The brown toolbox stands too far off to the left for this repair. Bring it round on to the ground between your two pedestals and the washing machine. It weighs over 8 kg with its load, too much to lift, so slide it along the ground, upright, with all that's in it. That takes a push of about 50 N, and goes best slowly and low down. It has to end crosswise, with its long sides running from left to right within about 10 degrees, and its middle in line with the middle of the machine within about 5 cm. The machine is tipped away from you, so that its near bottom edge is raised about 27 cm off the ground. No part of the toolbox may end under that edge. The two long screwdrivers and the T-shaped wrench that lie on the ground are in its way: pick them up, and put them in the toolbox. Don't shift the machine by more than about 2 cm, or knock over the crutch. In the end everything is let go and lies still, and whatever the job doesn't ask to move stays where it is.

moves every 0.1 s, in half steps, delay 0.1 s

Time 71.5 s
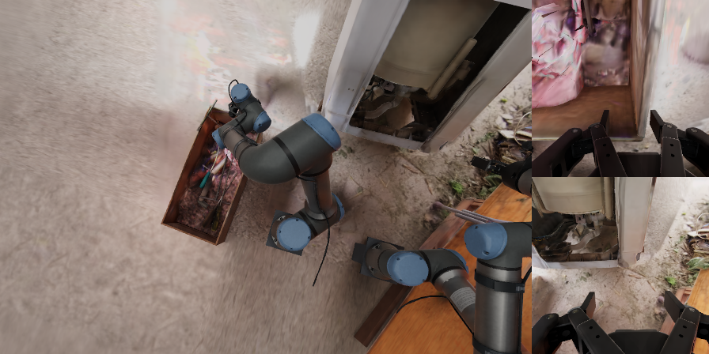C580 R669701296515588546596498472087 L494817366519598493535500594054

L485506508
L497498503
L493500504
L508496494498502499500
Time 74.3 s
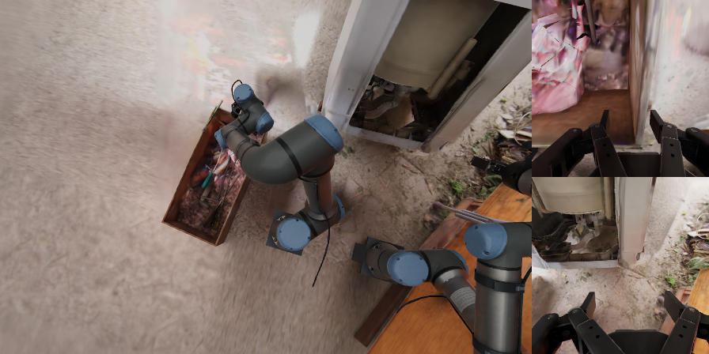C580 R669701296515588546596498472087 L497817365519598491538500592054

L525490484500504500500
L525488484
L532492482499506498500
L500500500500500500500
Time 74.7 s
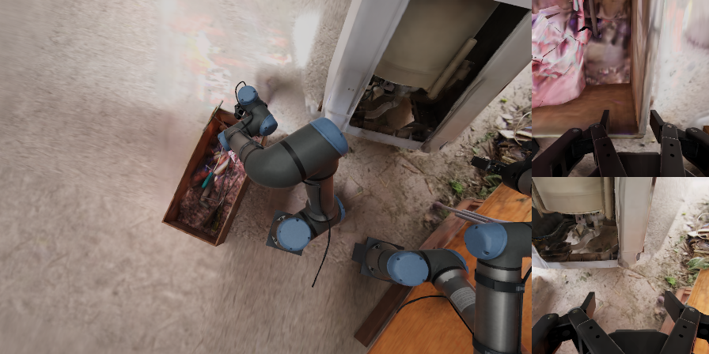C580 R669701296515588546596498472087 L499816363519598492540500592054

L500500500
L475510516
L485502510
L493502504
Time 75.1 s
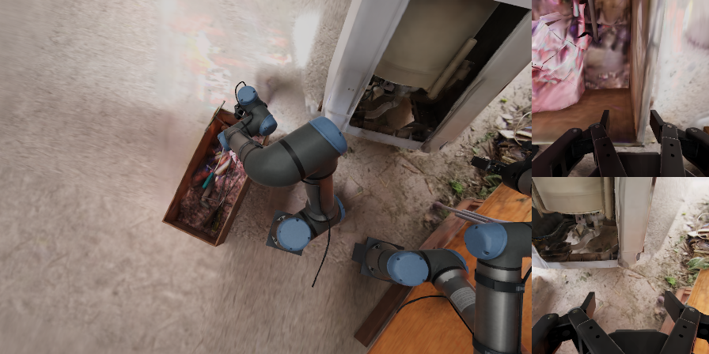C580 R669701296515588546596498472087 L499817363519598492540500592054

L510498494
L519498491499502498500
L527494485
L525490484501504498500
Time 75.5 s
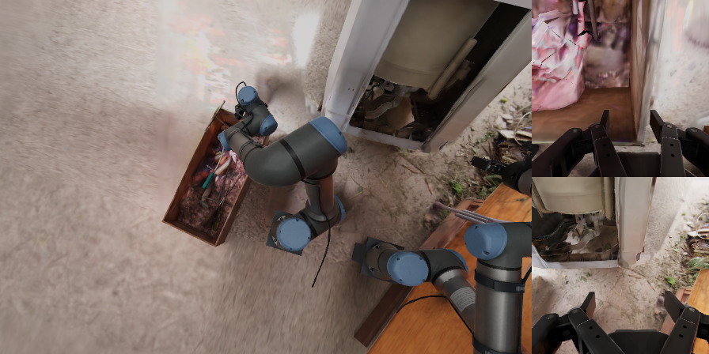C580 R669701296515588546596498472087 L500817362519598491540500592054

L526490482500506500500
L530492481500506500500
L500500500500500500500
L500500500
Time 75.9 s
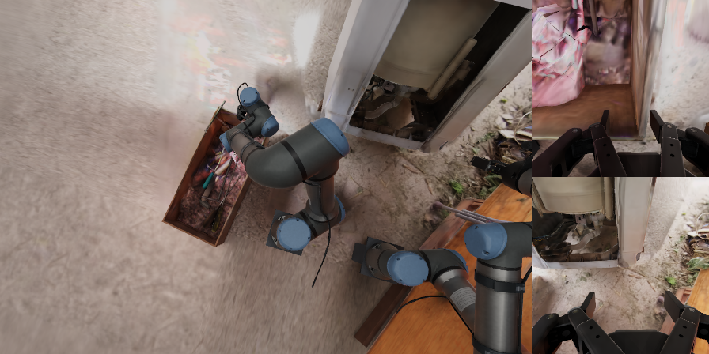C580 R669701296515588546596498472087 L502817361519598491541500591054

L485504508
L497496503
L494500507
hold
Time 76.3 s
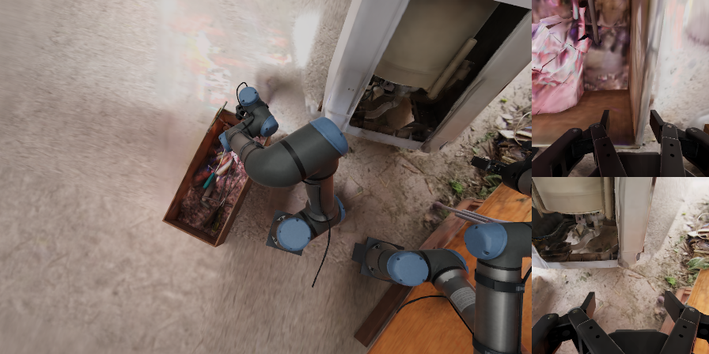C580 R669701296515588546596498472087 L501817362519598492540500591054

L510498494498502499500
L520496489
L526492482498506499500
L526490482500506500500
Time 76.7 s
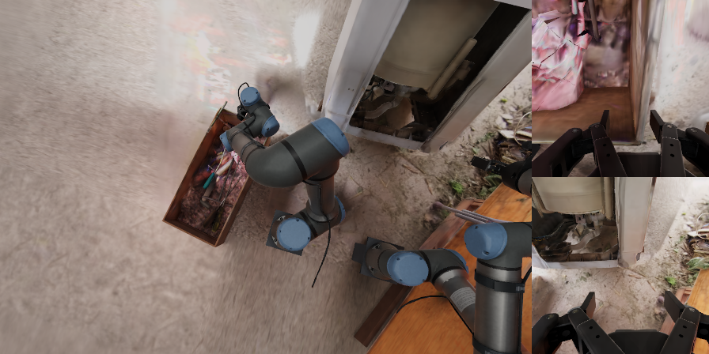C580 R669701296515588546596498472087 L503817361519598491541501591054

L523490484500508500500
L500500500500500500500
L500500500
L484506514
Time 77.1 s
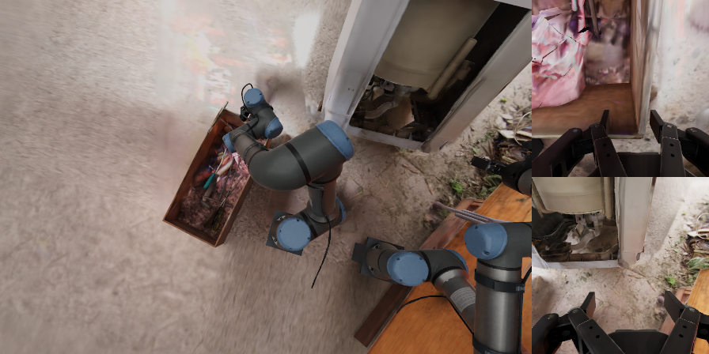C580 R669701296515588546596498472087 L505817359519598490544501590054

L492498508
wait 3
L507496496
L518492488501502498500
L523490484501504498500
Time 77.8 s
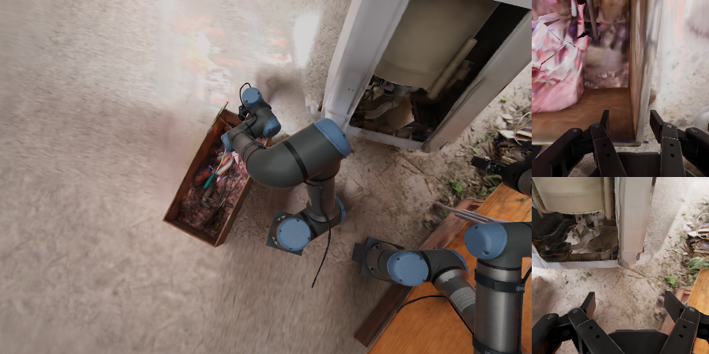C580 R669701296515588546596498472087 L504817360519598490543501590054

L524490482502506501500
L526492480500506500500
L534496476498506499500
L500500500500500500500
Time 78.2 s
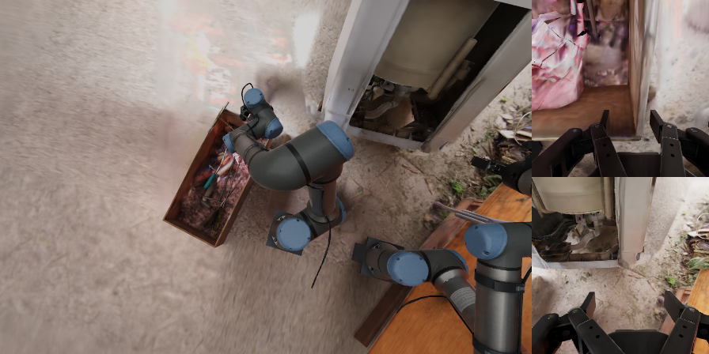C580 R669701296515588546596498472087 L505816359519598491545500590054

L500500500
L472508519
L496504499
L495500505
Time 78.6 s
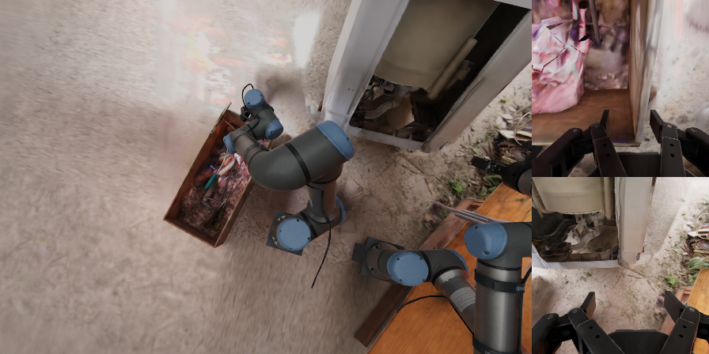C580 R669701296515588546596498472087 L505816359518598491544500590054

L508502492496500499500
L518504486
L526500480496504499500
L527496478
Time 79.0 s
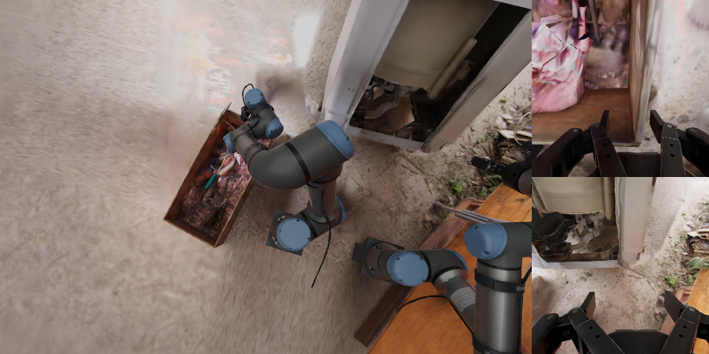C580 R669701296515588546596498472087 L506816359519598490544501590054

L524488480500508500500
L525490478500506500500
L532494474499508498500
L500500500500500500500
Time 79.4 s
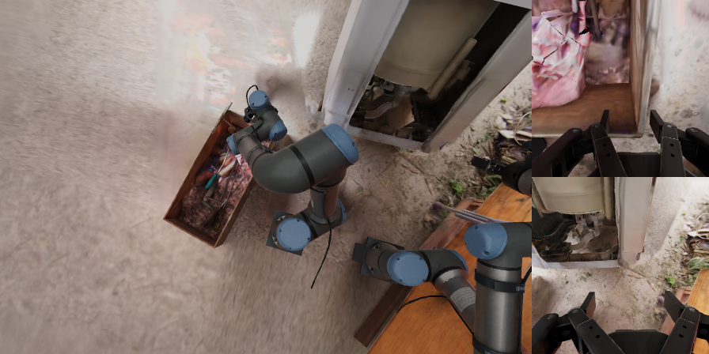C580 R669701296515588546596498472087 L509816356518598490547501588054

L500500500
L485502510
L495498505
L495498505
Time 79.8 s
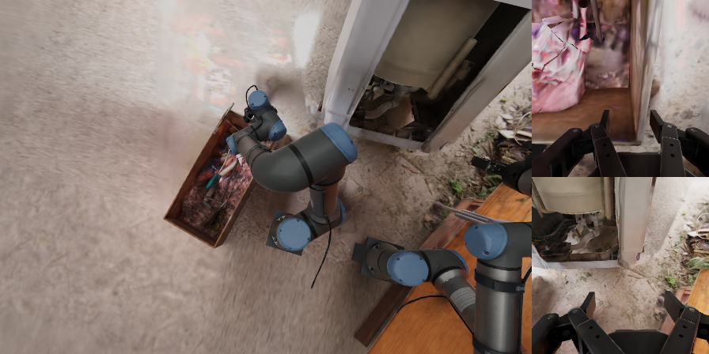C580 R669701296515588546596498472087 L509816357518598490547501588054

hold
L508502494
L516502486499498498500
L524498482501500498500
L524492482500504500500
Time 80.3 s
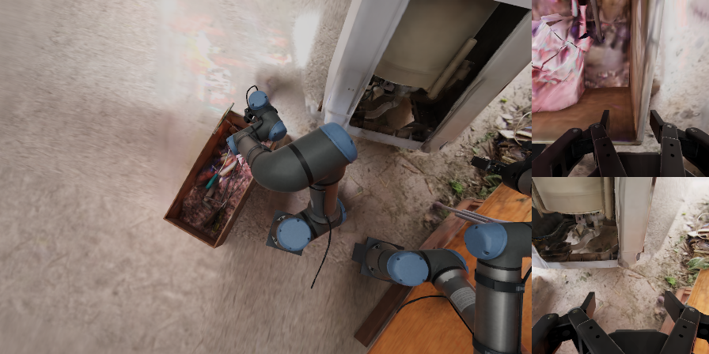C580 R669701296515588546596498472087 L510817356519598489547501588054

L524490480500506500500
L527492476498506499500
L500500500500500500500
L500500500
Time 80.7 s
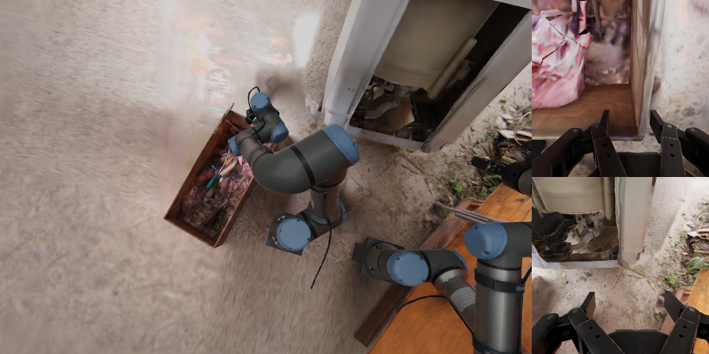C580 R669701296515588546596498472087 L512816354518598490549500587054

L478510519
L491502510
L493502504
hold
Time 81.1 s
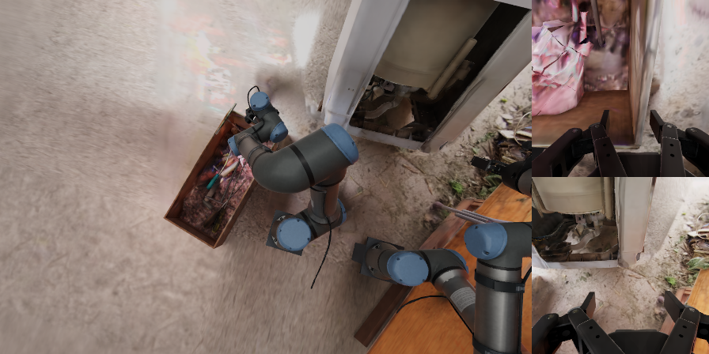C580 R669701296515588546596498472087 L510817356518598490548500588054

L508500492
L518500486499502498500
L526496480
L524492480499506498500
L523490477500506500500
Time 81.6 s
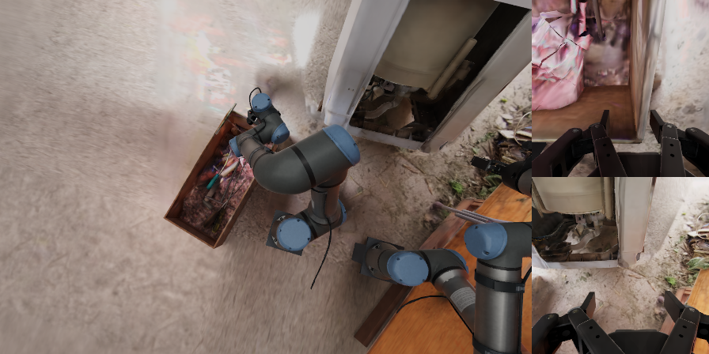C580 R669701296515588546596498472087 L513817354519598490549500587054

L525492476500508500500
L500500500500500500500
L500500500
L487506511
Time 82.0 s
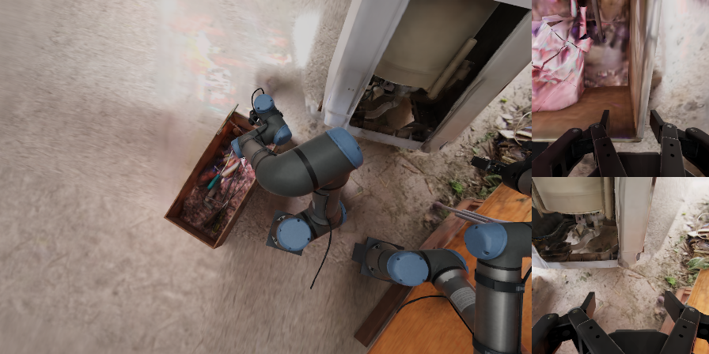C580 R669701296515588546596498472087 L514816353518598490551500586054

L488504515
L495502503
L509498490
L517498484
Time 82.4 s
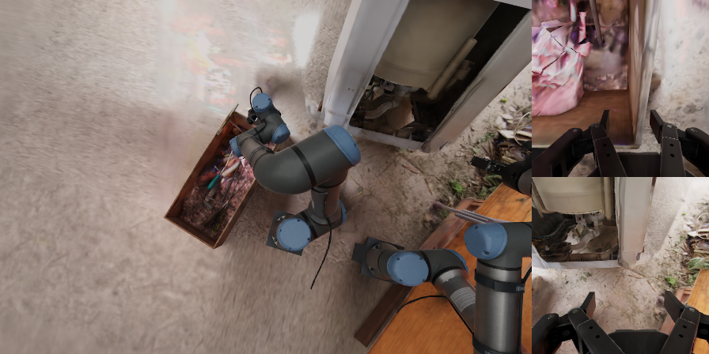C580 R669701296515588546596498472087 L512817354518598490550500586054

L522494479498502499500
L522492479
L523490477500504500500
L528492473500506500500
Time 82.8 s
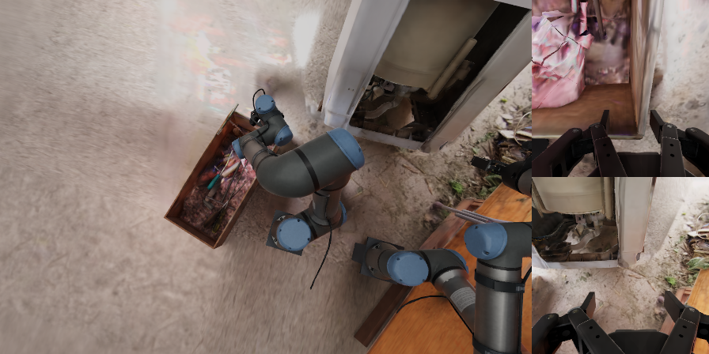C580 R669701296515588546596498472087 L515816352518598489551500586054

L500500500500500500500
L500500500
L484506514
L494502507
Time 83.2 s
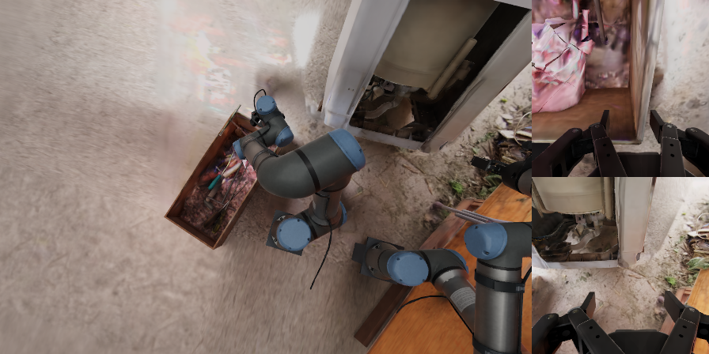C580 R669701296515588546596498472087 L515816351517598489552500586054

L495502505
L508502492498502499500
L516502486498504499500
L523498477498506499500
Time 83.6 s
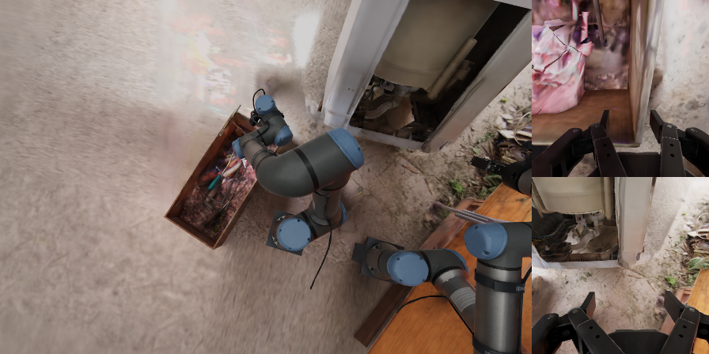C580 R669701296515588546596498472087 L515816352518598489551500586054

L523492477500506500500
L520490479500506500500
L526494474499506498500
L500500500500500500500
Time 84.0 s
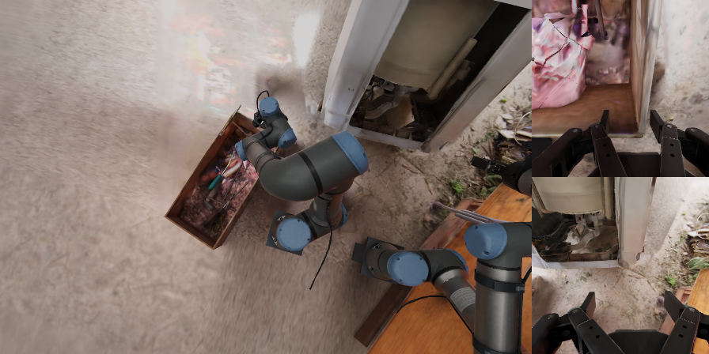C580 R669701296515588546596498472087 L518816349517598489554500584054

L500500500
L486504513
L494500507
L495500505
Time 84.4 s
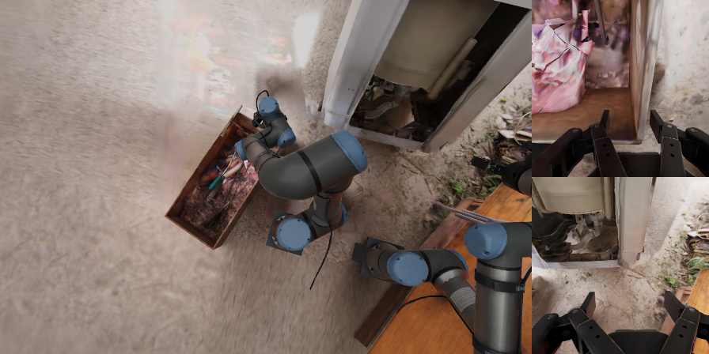C580 R669701296515588546596498472087 L517816350517598489554500584054

hold
hold
L508502492499500498500
L516502486
L522498481
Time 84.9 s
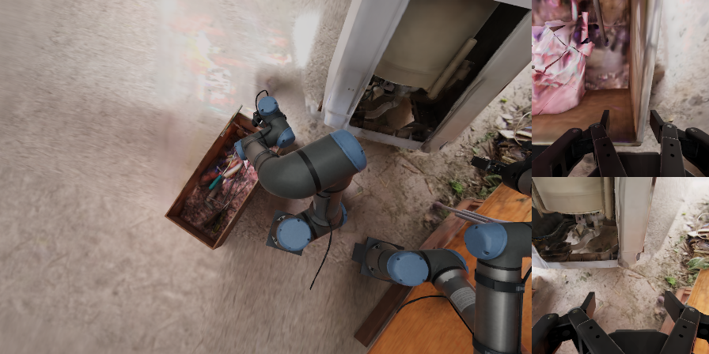C580 R669701296515588546596498472087 L517816350517598489554500584054

L524492482500504500500
L522490481
L530494475499506498500
L500500500500500500500
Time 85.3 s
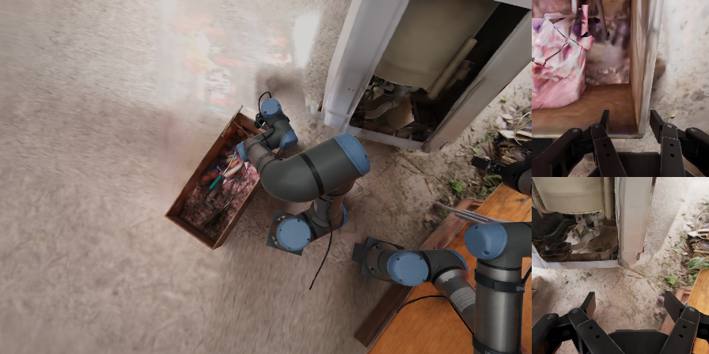C580 R669701296515588546596498472087 L520816348517598489555500583054

L500500500
L475510522
L481504518
L494502507
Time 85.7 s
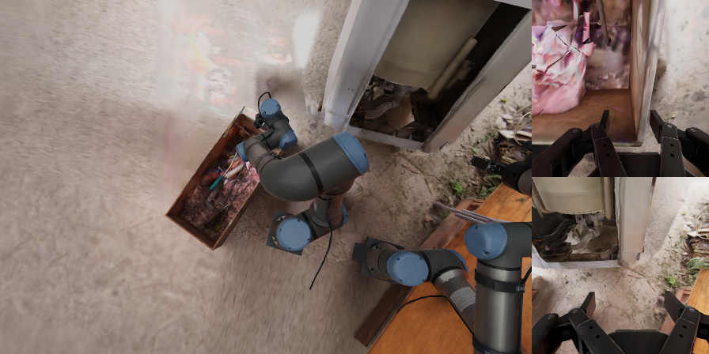C580 R669701296515588546596498472087 L519816348517598489555500583054

L508500494
L520500489499500498500
L526496482499502498500
L524492482499504498500
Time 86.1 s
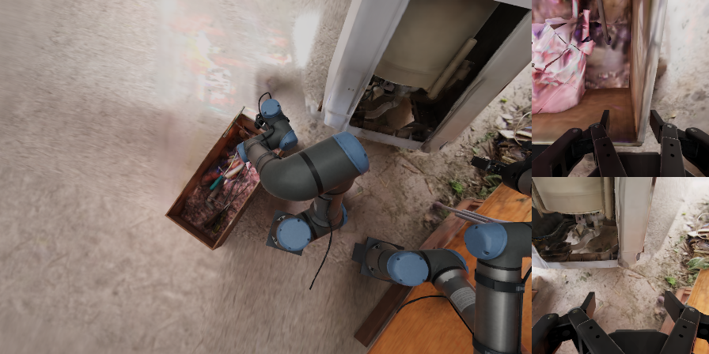C580 R669701296515588546596498472087 L520817347518598488555500583054

L522490479500506500500
L523492477500506500500
L500500500500500500500
L500500500
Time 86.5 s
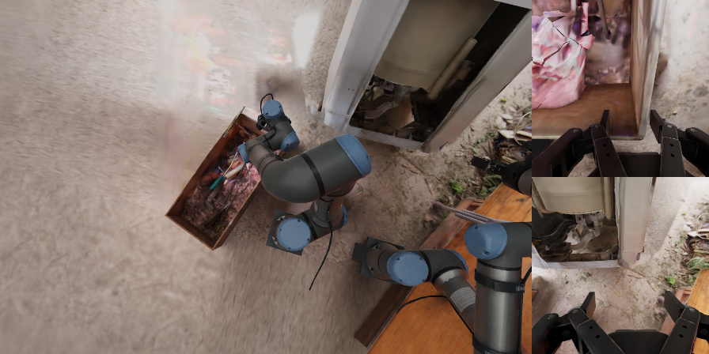C580 R669701296515588546596498472087 L523816345517598488557500582054

L488510513
hold
hold
L508496494500502500500
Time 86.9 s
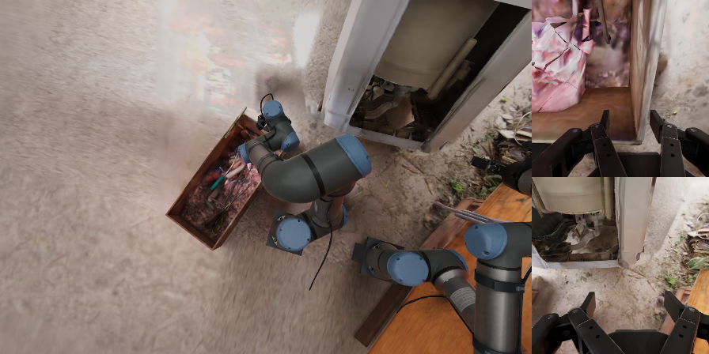C580 R669701296515588546596498472087 L522816346517598488556500583054

L516494488500504500500
L522492481500506500500
L522492481500506500500
L523494477500506500500
L500500500500500500500
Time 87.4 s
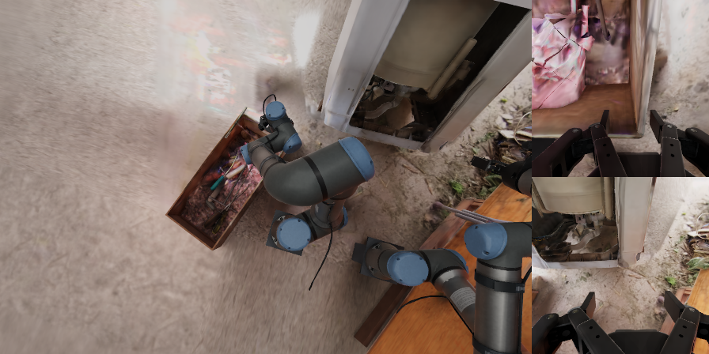C580 R669701296515588546596498472087 L524816344517598488558500581054

L500500500
L486506515
L493498509
L494500507
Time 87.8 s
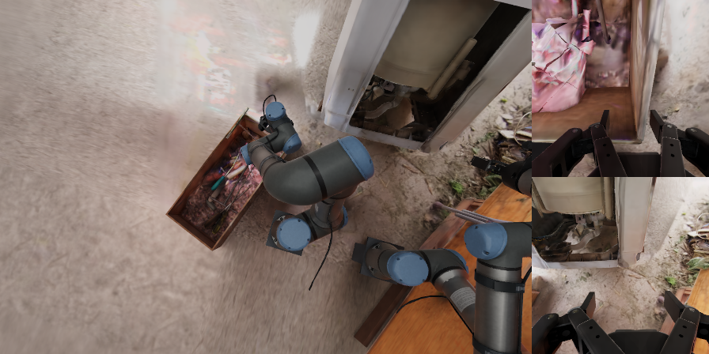C580 R669701296515588546596498472087 L523816344517598488558500581054

hold
L508500494
L516500488498502499500
L522498481
L522494479498504499500
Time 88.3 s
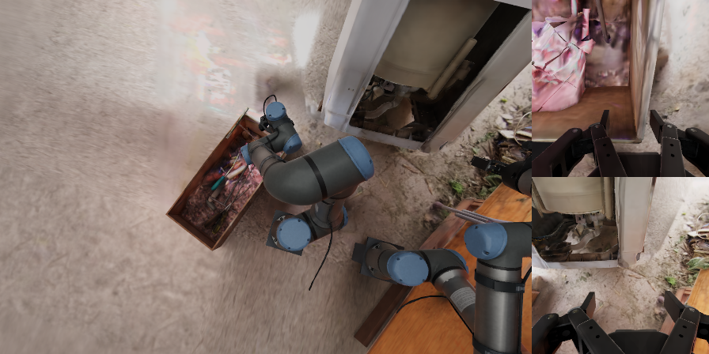C580 R669701296515588546596498472087 L525816343517598487558500581054

L521492477500506500500
L500500500500500500500
L500500500
L485508517
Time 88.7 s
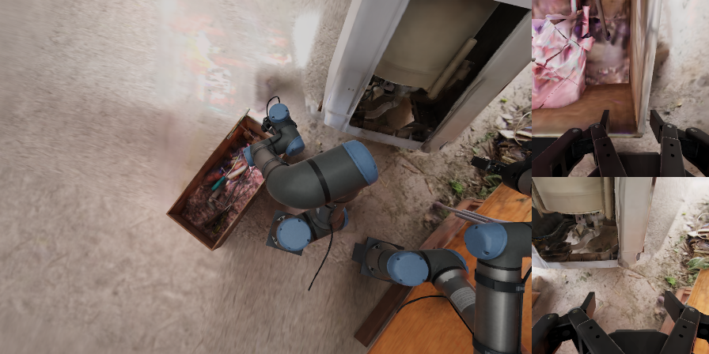C580 R669701296515588546596498472087 L526816342516598487560500580054

L493500511
L494500507
L507498491499502498500
L515498483
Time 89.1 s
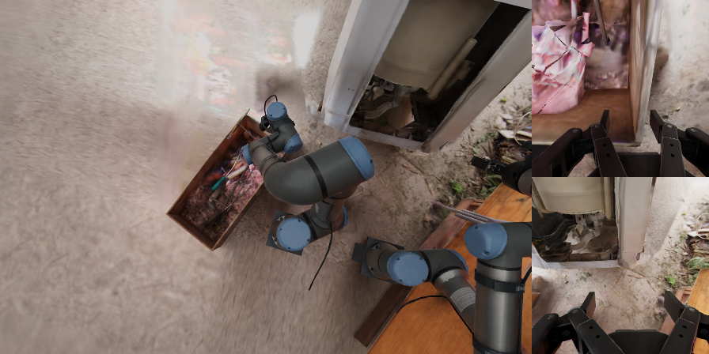C580 R669701296515588546596498472087 L525816343516598487559500581054

L520494479501504498500
L520492479500504500500
L520492479500506500500
L526496472498506499500
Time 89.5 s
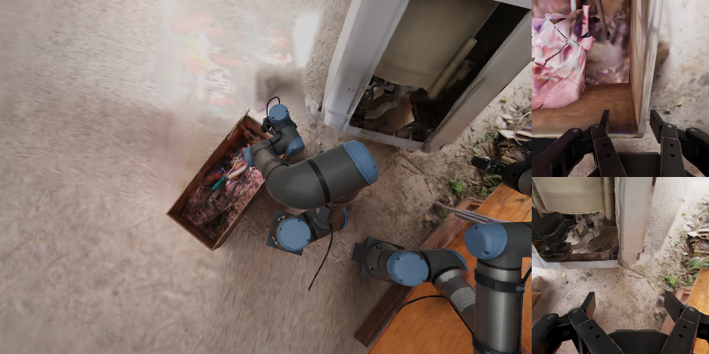C580 R669701296515588546596498472087 L527816341516598488560500580054

L500500500500500500500
L500500500
L492502506
L496498505
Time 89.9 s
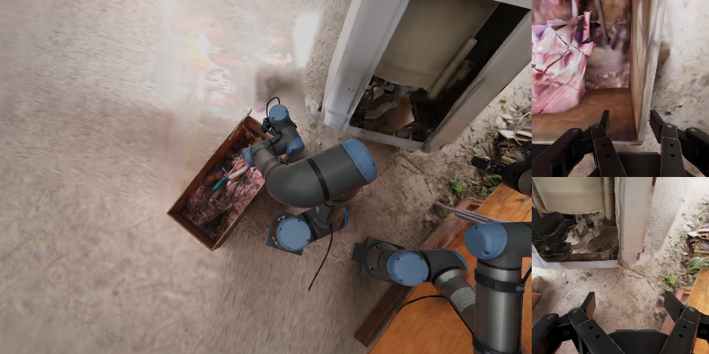C580 R669701296515588546596498472087 L527816341516598487561500580054

L494500507
hold
L508500494
L518498486500502500500
L524496480500504500500
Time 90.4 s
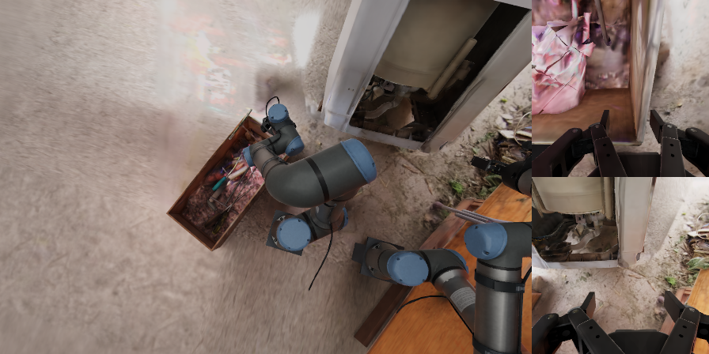C580 R669701296515588546596498472087 L527816341517598487561500580054

L522492479500506500500
L520492479500506500500
L500500500500500500500
L500500500
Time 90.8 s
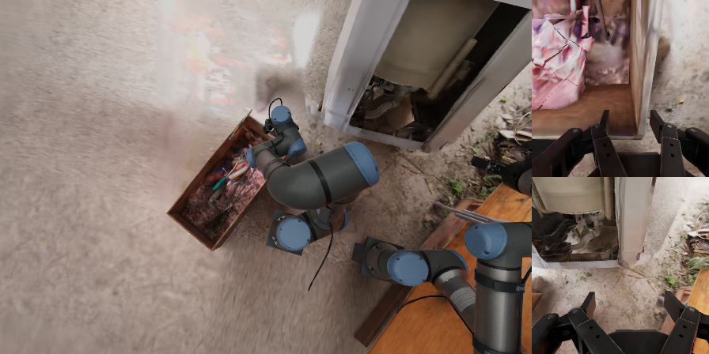C580 R669701296515588546596498472087 L529815339516598487562500578054

L489508511
hold
hold
hold
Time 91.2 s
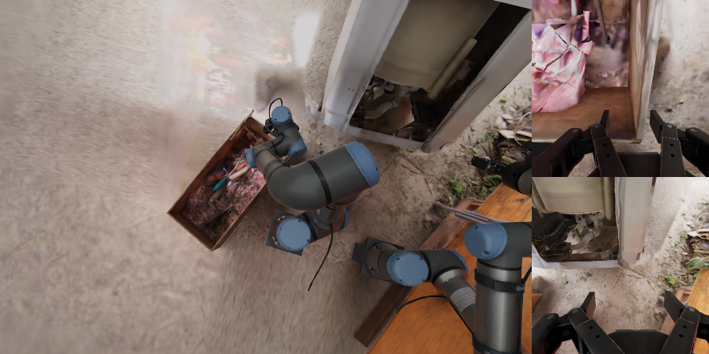C580 R669701296515588546596498472087 L528816339516598488562500579054

L508496494498500499500
L516494488499502498500
L522492481499504498500
L522492479
L526494474498506499500
L500500500500500500500
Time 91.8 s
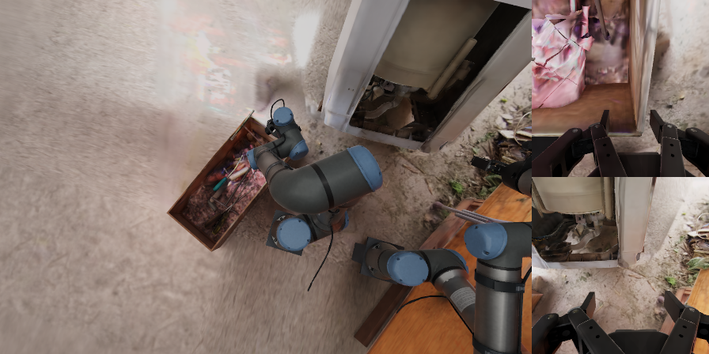C580 R669701296515588546596498472087 L530815338516598487563500578054

L500500500
L480508521
L488502515
L494500507
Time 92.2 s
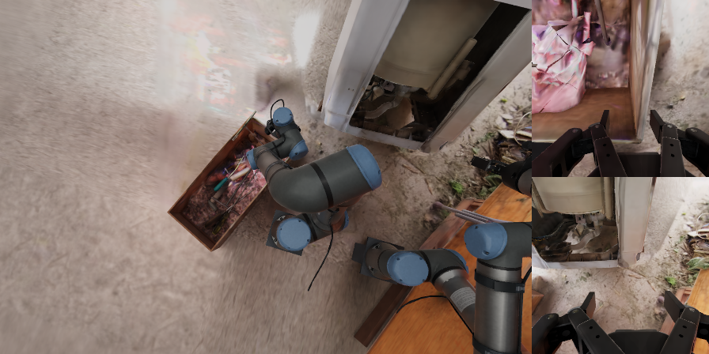C580 R669701296515588546596498472087 L530815338516598487563500578054

L508502494498500499500
L516504486496502499500
L522500479
L521496477498504499500
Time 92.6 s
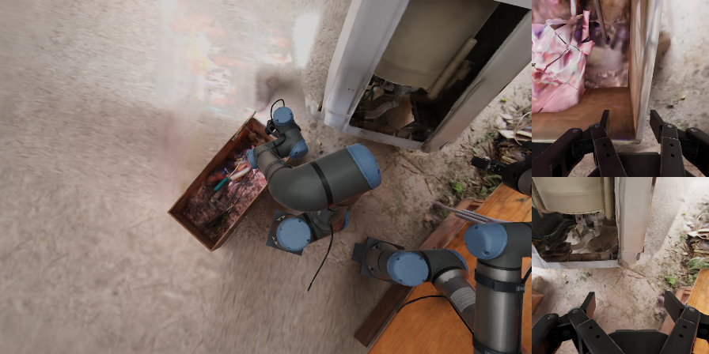C580 R669701296515588546596498472087 L531816337516598486563500577054

L521492477500506500500
L524492473500508500500
L500500500500500500500
L500500500
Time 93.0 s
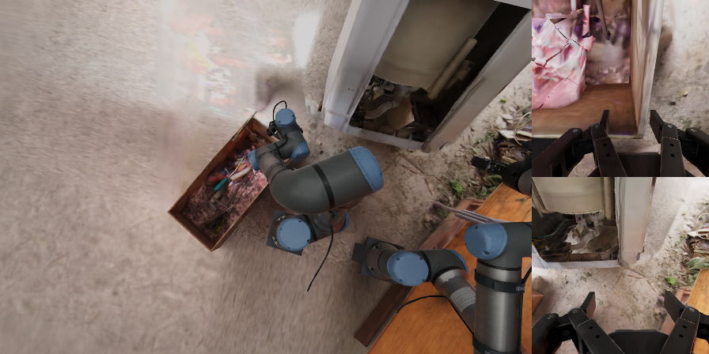C580 R669701296515588546596498472087 L532816336516598486564501577054

L480510521
L485508519
L496502507
hold
